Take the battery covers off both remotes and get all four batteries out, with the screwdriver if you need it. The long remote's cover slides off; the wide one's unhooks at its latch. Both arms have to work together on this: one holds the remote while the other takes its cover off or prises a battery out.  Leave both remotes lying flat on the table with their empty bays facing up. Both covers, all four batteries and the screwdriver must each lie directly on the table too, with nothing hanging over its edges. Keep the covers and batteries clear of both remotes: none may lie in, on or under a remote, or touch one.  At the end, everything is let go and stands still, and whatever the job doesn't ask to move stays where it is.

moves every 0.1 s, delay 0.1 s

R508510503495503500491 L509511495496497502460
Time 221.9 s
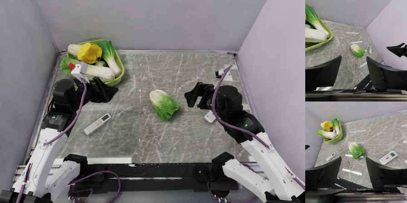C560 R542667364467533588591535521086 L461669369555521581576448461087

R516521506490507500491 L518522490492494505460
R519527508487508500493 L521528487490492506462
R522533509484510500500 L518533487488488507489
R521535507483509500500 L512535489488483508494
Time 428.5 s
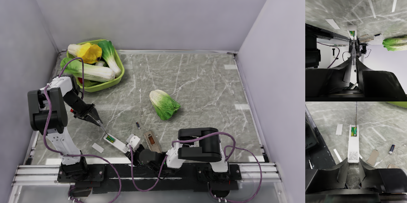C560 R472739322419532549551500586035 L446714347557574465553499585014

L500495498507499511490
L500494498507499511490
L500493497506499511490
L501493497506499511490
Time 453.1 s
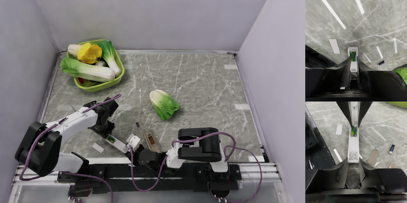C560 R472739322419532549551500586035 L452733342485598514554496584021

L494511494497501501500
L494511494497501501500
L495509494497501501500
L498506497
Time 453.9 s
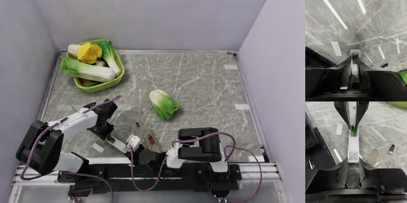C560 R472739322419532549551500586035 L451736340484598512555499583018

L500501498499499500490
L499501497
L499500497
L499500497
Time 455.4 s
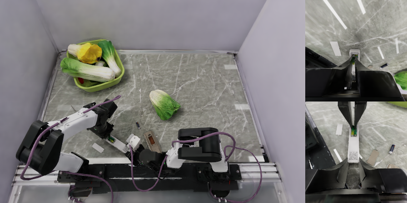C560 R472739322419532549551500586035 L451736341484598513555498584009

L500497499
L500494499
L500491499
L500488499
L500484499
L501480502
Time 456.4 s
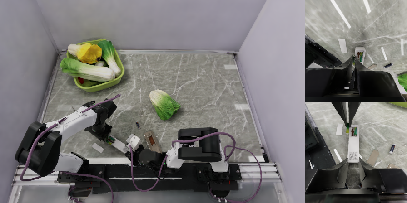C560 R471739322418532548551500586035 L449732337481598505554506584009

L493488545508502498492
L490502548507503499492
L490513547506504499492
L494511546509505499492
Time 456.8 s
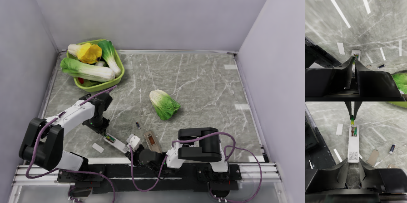C560 R471739322418532548551500586035 L445733344480598501551509585009

L497506548512505498492
L500503547514505498492
L499502546514504498492
L498504545514503499492
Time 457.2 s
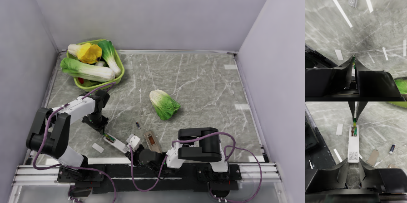C560 R471739322418532548551500586035 L443736347482598499554511584009

L497505546515502500492
L497506548517501501492
L497505547517501501492
L498504544517500501492
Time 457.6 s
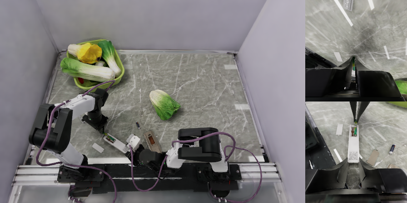C560 R471739322419532548551500586035 L442739349483599498555511583009

L500504540516500501492
L501505539517500501492
L502503539517500500492
L502502538517500500492
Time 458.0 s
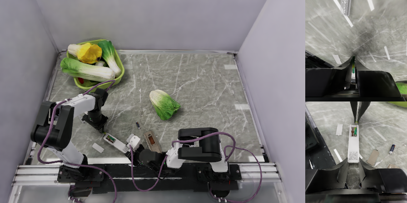C560 R471739322419532549551500586035 L441740351482598499556511582009

L503500535516499499492
L502500532515499500492
L502500532515499500492
L502500532514499500492
L502500531514499500492
L502499531514499500492
L502499531514499500492
L502500531514499500492
L502500531514499500492
L502500531514499500492
L502500531514499500492
L500500500500500500492
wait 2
L500500503
L500500503
L500500503
L500500503
L500497504
L499495504
L498492505
L497490506
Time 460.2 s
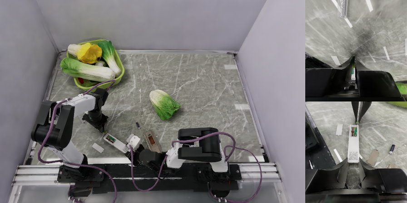C560 R471739322419532549551500586035 L441740351482598499556511582009

L499489511504500500492
L501489518508500499492
L503488525511501499492
L504488530513501499492
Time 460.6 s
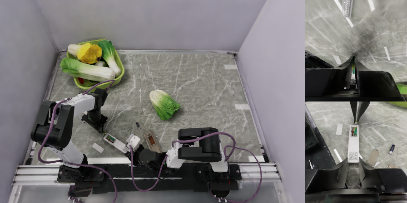C560 R471739322419532549551500586035 L440740350482598497555513583009

L505487534515501499492
L505487536517501499492
L504487533515500499492
L503489530514500500492
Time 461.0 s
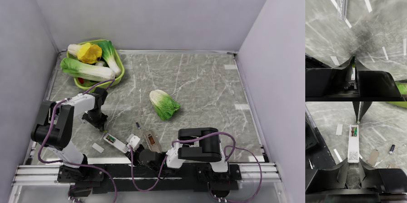C560 R471739322419532549551500586035 L441740353483599502555508583009

L503490528513500500492
L503493526513500500492
L502495524512500500492
L502498522510500501492
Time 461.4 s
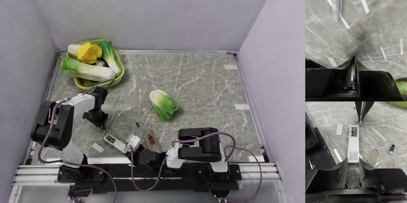C560 R471739322419532549551500586035 L442740355484599505555505583009

L501500518509500501492
L501500518509500501492
L501500518509500501492
L501500518509500501492
L501500518509500501492
L500500518509500501492
L500500517508500501492
L500500517508500501492
L500500517508500501492
L500500517508500501492
L501500517508500501492
L501500516508500501492
L500500516508500501492
L500500516508500501492
L500500516508500501492
L501500516508500501492
L500500516508500501492
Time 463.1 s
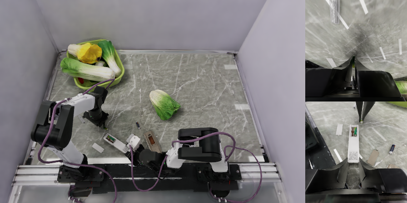C560 R471739322419532549551500586035 L442740356484598506555504583009

L500500516508500501492
L500500516508500501492
L500500516508500501492
L500500515508500501492
L500500515508500501492
L500500515508500501492
L500498515507500501492
L500497515508500501492
L500497515507500501492
L500497515507500501492
L500497515507500501492
L500497515508500501492
L500497515508500501492
L500497515507500501492
L500497514507500501492
L500497513506500501492
L501497511505500501492
L500497508504500501492
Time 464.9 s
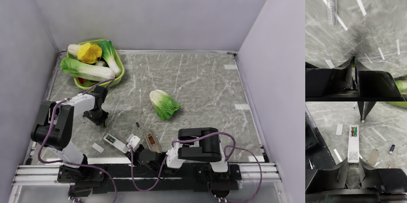C560 R471739322419532549551500586035 L442740358483598510555501584009

L500497506503500501492
L500498502
L500498500
L501498499
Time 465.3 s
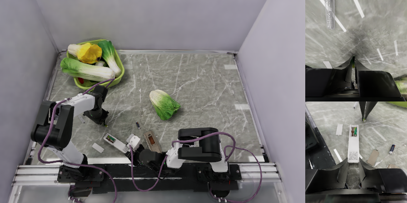C560 R471739322419532549551500586035 L441740360482598513555499584009

L501498499
L501498499
L501498499
L501498500
L501498500
L501498500
L501498500
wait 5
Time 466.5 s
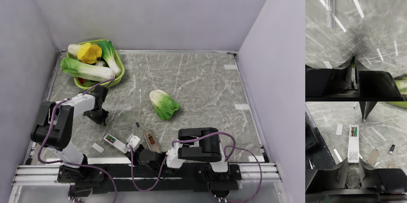C560 R471739322419532549551500586035 L442740360482597513555499584009

hold
L500500501500500499514
L500500501500500499513
L500500501500500499512
hold
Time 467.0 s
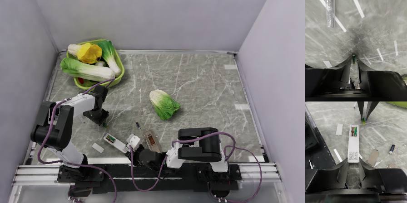C560 R471739322419532549551500586035 L442740360482597513555499584021

hold
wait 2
L501498501
L501495501
L501493501
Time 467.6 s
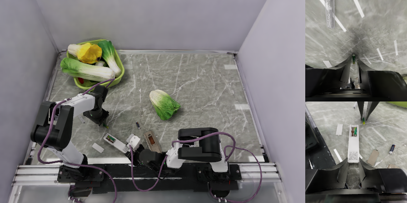C560 R471739322419532549551500586035 L442740360483598513555498584021

L500492500
L500492499
L499492498
L500488497
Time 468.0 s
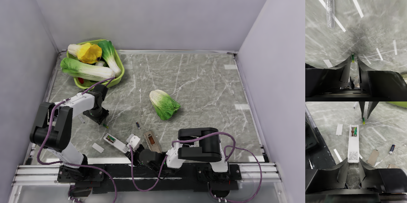C560 R471739322419532549551500586035 L442738361483598514555498584021

L501483496
L502479495
L502478494
L501478492
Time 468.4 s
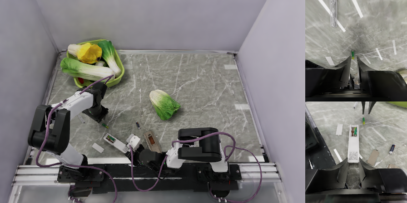C560 R471739322419532549551500586035 L442733361483597515555497584021

L502479491
L511486480497500500500
L520493469497500499500
L527498459496500499500
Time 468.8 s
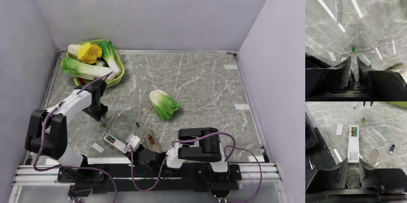C560 R471739322419532549551500586035 L444726360484597516556496583021

L519504464495498499500
L516509461493496500500
L515511461493495500500
L517511459494496500500
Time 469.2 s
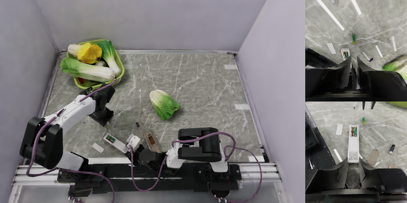C560 R471739322419532549551500586035 L452724352486598517557494582021

L516509462495497500500
L509508472495495500500
L504512476495495501500
L502515478495496502500
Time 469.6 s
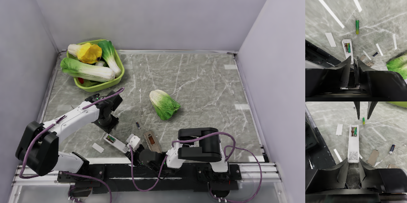C560 R471739322419532549551500586035 L459724344489598516557494582021

L501516479495497502500
L500516484496497502500
L497516489496497502500
L496516491497498502500
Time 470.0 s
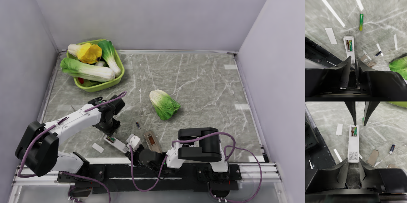C560 R471739322419532549551500586035 L460726340488598513556495583021

L496517493497499502500
L497519493497499502500
L497519493497499502500
L497517493497499502500
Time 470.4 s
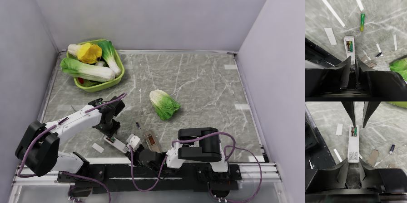C560 R471739322419532549551500586035 L460728340488598514555495583021

L496516493497499502500
L496514493496499502500
L496513492496499502500
L496512492496499503500
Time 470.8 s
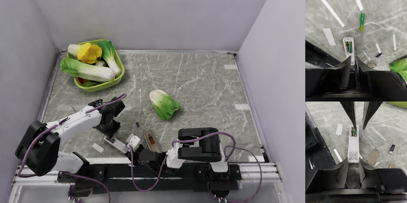C560 R471739322419532549551500586035 L460729340489598514555494583021

L496512492496499503500
L496511493496500503500
L497507495
L499503498
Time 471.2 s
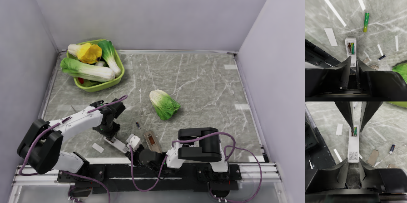C560 R471739322419532549551500586035 L459731339487599511555498584021

hold
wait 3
L499501499
L499503499
L499504498
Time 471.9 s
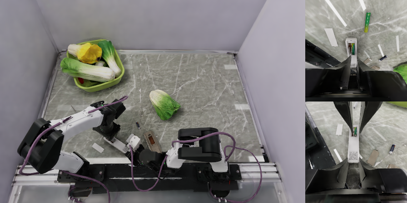C560 R471739322419532549551500586035 L459732338486599510555499584021

L499504499
L499504499
L499504499
L500505500
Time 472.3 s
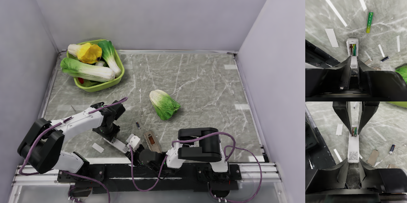C560 R471739322419532549551500586035 L458734337486599510555499583021

L501505502
L502505503
L502506503
L501505502
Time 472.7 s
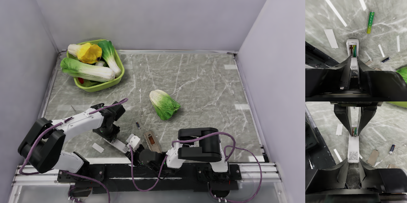C560 R471739322419532549551500586035 L459735337486599510555499583021

L501503502
L501501502
hold
hold
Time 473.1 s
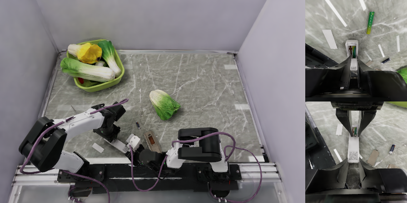C560 R471739322419532549551500586035 L459736338486599510555499583021

L500500501500499500484
L500500501500499500484
L499500499499500500490
hold
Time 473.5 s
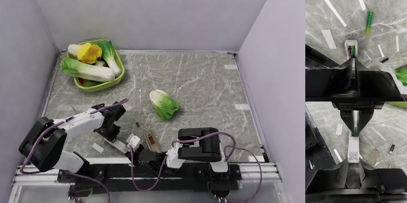C560 R471739322419532549551500586035 L459736338487599511555498584009

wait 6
L499497499
L500494499
L499492499
L500489499
L500485499
L499481499
L500478499
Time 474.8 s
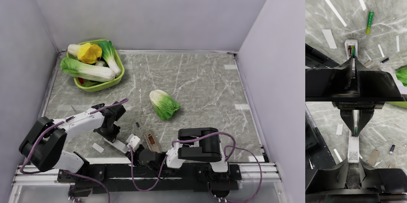C560 R471739322418532548551500586035 L459735338486599510555499584009

L500476499
L508478513504500503500
L517479529509500506500
L522490540512500509500
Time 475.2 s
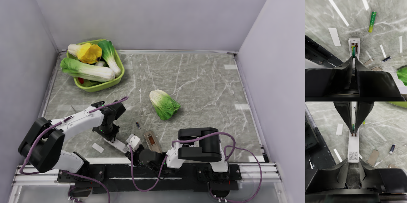C560 R471739322418532548551500586035 L459732337484598507555503583009

L520501540512499511500
L514506536512498510500
L512503534513498507500
L511500530513498503500
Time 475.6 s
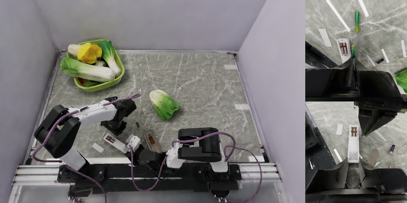C560 R471739322418532548551500586035 L464735344474596510557507582009

L510500525511498501500
L508502520510498500500
L507502518509499499500
L507500516509499499500
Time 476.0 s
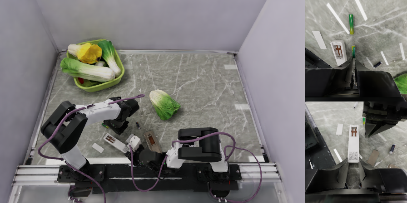C560 R471739322418532548551500586035 L465738347471595514556505583009

L505501514508499499500
L503504511506499500500
L502506509506499500500
L500508508505499501500
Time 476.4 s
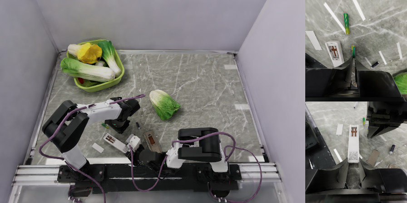C560 R471739322418532548551500586035 L466739349472595516556503583009

L500504508505499501500
L501501509506499500500
L501500509506499500500
L501500508506499500500
